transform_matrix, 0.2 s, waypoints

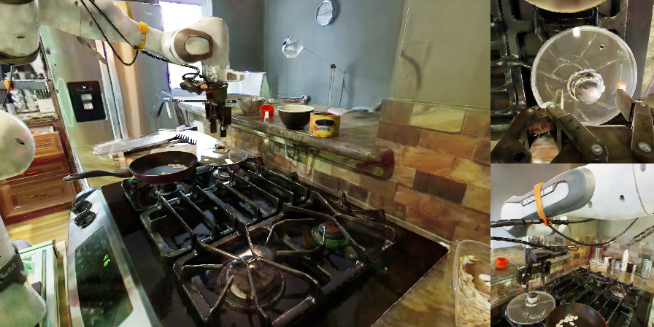R 593 241 152, -2 0 -100, 3 100 0, 69. Camera 177 -539 384, 52 77 -36, 83 -56 -2
matrix: -0.999 0.027 -0.023 0.593 0.027 1.000 -0.001 0.241 0.023 -0.001 -1.000 0.152; gripper: 0.069

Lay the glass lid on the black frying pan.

matrix: -1.000 0.009 0.002 0.600 0.009 1.000 -0.004 0.242 -0.002 -0.004 -1.000 0.111; gripper: 0.070
